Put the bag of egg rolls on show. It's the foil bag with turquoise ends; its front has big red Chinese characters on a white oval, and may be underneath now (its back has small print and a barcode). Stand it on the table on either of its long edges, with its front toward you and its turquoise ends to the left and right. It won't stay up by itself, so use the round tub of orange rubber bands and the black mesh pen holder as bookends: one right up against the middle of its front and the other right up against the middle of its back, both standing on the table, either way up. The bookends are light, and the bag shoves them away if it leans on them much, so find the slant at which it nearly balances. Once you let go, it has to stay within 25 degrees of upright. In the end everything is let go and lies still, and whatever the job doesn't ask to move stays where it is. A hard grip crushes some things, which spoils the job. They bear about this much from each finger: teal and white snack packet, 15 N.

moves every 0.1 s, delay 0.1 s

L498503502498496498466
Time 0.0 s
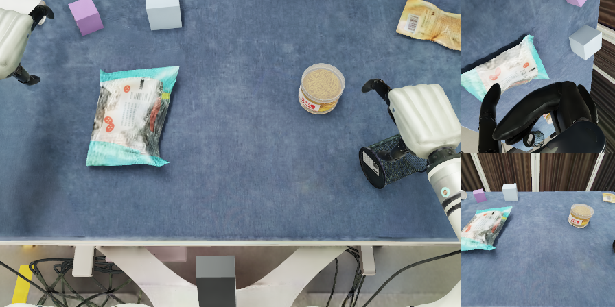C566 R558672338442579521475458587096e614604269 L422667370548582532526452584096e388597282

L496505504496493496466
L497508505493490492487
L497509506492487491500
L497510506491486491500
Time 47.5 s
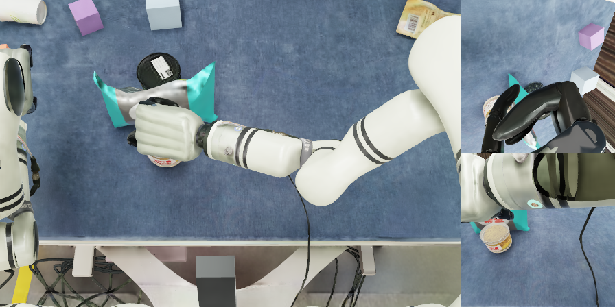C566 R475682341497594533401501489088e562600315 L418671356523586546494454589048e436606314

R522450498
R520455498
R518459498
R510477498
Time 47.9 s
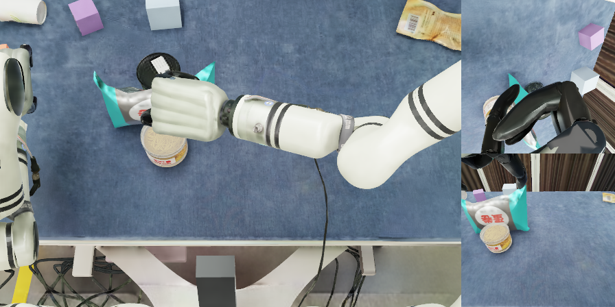C566 R483663340497594533401500490088e570583314 L418671356523586546494454589048e436606314

R502492500
hold
hold
hold
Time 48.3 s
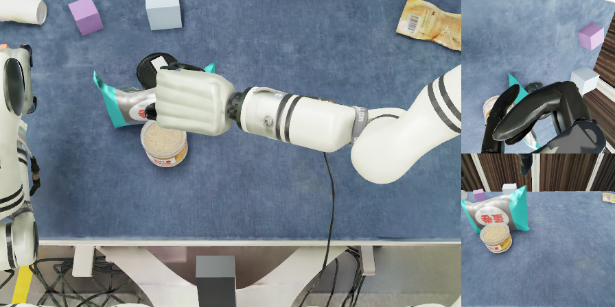C566 R485660340497594533401500490088e573578313 L418671356523586546494454589048e436606314

hold
hold
hold
hold
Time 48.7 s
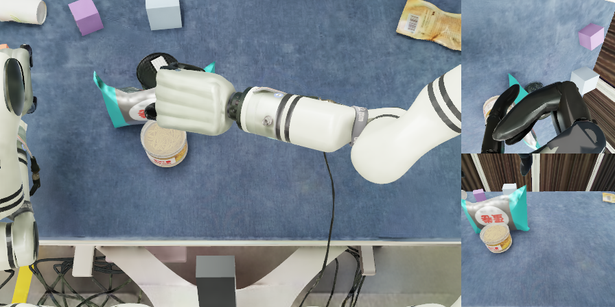C566 R485660340497594533401500490088e573578313 L418671356523586546494454589048e436606314

hold
hold
hold
hold
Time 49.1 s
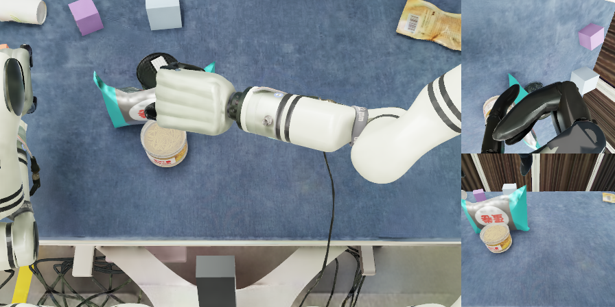C566 R485659340497594533401500490088e573578313 L418671356523586546494454589048e436606314

hold
hold
hold
hold
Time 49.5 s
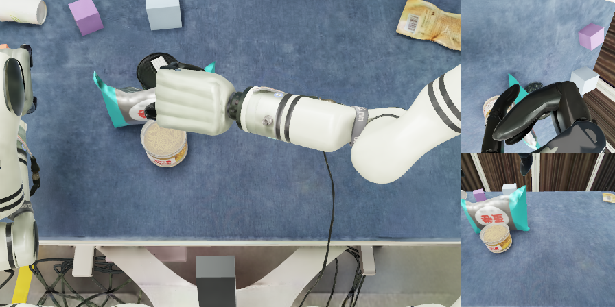C566 R485659340497594533401500490088e573578313 L418671356523586546494454589048e436606314

done
